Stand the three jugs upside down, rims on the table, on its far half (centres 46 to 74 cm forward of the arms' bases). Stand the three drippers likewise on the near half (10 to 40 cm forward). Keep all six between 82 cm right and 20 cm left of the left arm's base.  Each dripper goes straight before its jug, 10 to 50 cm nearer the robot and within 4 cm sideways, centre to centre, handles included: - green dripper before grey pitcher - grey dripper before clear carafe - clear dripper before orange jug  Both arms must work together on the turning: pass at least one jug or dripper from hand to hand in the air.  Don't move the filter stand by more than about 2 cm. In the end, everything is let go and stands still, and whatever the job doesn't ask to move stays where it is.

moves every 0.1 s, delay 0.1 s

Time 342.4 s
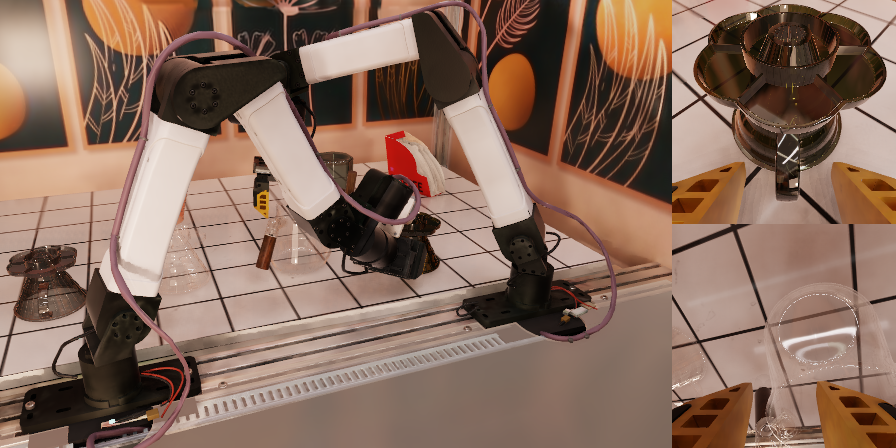C523 R476593480491600497599510509041 L526608472540554574588500452053

R492502500501499503500
R492501500501499503500
R494502500
R496502499
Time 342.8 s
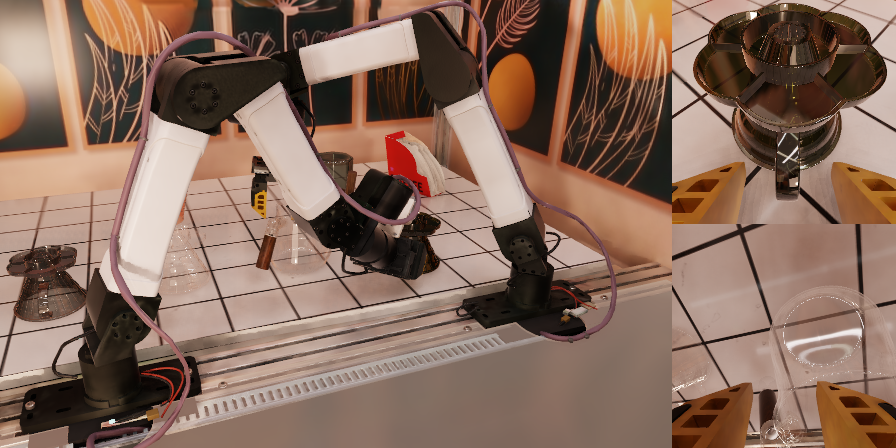C523 R475594481489599498599512509041 L526608472540554574588500452053

R498502499
hold
hold
hold
R501501500500500500460
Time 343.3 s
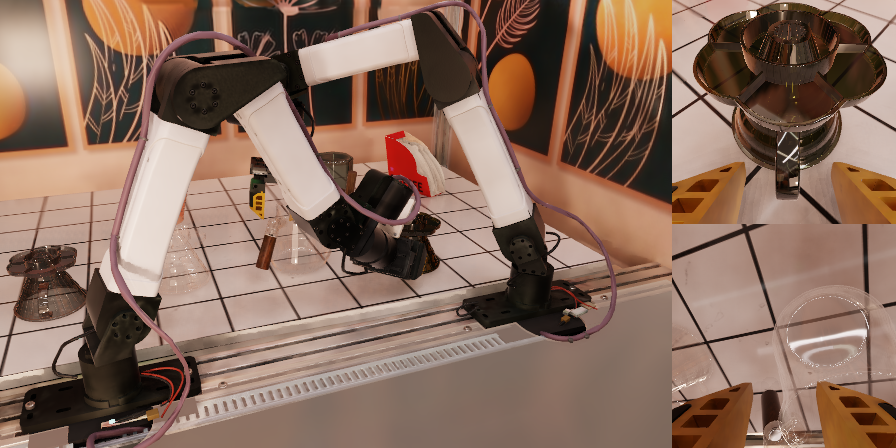C523 R474594480488599498599512510041 L526608472540554574588500452053

R501501500500500500460
R501500500500500500482
R501500500500500500495
R501499500500500500495
